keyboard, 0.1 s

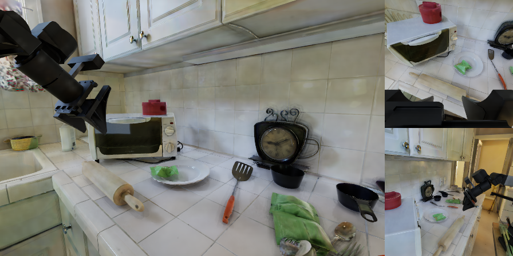R -265 80 459, 29 66 69, 92 0 -39, 74. Camera 280, 0 17 99, 100 1 0

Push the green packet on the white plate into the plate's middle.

> d9 f7 w9 e4
